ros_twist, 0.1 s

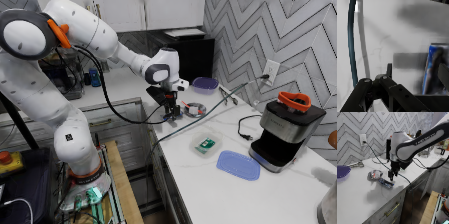R 435 70 59, 1 0 -100, -6 100 0, 70. Camera 116 -560 583, 36 74 -58, 89 -45 -2

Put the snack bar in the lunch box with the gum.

twist: {linear: {x: 0.056, y: 0.104, z: -0.021}, angular: {x: -0.01, y: -0.01, z: -0.04}}
gripper: {position: 0.070}
